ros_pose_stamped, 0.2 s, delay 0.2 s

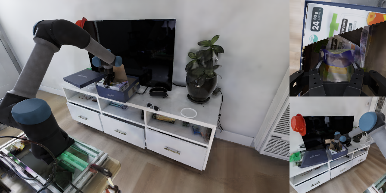R 697 245 123, -2 6 -100, 99 17 -1, 53. Camera -180 -632 698, 73 44 -52, 48 -87 -6
pose: {position: {x: 0.6974, y: 0.2448, z: 0.1233}, orientation: {x: -0.645, y: -0.764, z: -0.015, w: 0.027}}
gripper: {position: 0.0529}

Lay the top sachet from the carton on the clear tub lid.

pose: {position: {x: 0.6999, y: 0.2333, z: 0.2086}, orientation: {x: -0.639, y: -0.768, z: -0.010, w: 0.035}}
gripper: {position: 0.0128}
